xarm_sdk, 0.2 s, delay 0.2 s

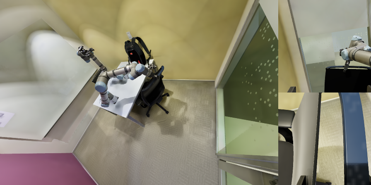R 750 46 261, 11 40 -91, 97 -25 1, 74. L -92 104 684, 99 9 -14, 7 -98 -16, 87. Camera 1160 -546 978, -56 37 -74, 82 39 -42
right.set_servo_cartesian([750.0, 46.0, 261.4, 179.5, -24.8, 75.8])
right.set_gripper_position(715)
left.set_servo_cartesian([-91.5, 103.6, 683.6, -130.9, -77.5, -44.6])
left.set_gripper_position(848)

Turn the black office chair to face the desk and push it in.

right.set_servo_cartesian([742.7, 61.8, 263.0, 179.6, -24.8, 76.9])
right.set_gripper_position(720)
left.set_servo_cartesian([-91.8, 103.6, 683.6, -130.7, -77.6, -44.8])
